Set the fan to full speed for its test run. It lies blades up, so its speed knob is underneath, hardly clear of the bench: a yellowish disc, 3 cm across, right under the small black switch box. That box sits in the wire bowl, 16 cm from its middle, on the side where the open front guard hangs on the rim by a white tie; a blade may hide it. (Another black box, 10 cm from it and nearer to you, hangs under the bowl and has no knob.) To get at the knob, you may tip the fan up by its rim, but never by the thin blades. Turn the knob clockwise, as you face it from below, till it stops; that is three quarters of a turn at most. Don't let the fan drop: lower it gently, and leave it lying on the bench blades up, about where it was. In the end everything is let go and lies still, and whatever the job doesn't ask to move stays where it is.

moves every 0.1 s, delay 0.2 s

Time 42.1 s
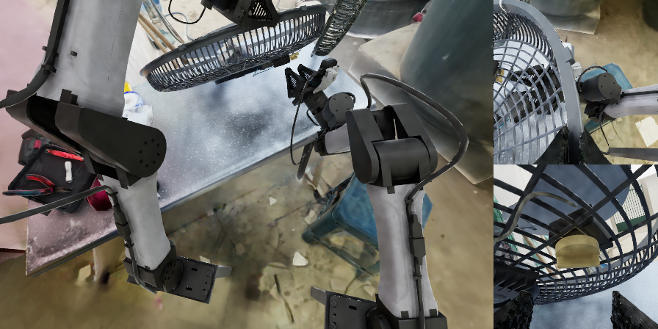C563 R522610379454469583580527554052 L507561348575564517541477412008

R513490507522548453500 L502495506503500498492
R514489508521548452500 L502495506504500498492
R512493507515536465500 L502495506504500498492
R510495505509524479500 L502495506504500499492
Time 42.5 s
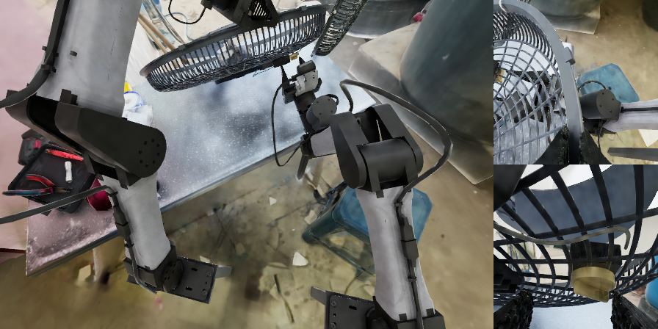C563 R520607380474464590596478519052 L507561348575564517540477412008

R510496502505514490500 L502495506504499499492
R508494501504508495500 L502495506504499499492
R505493501504505498500 L502495506504499499492
R504493501504504499500 L502495506504499499492
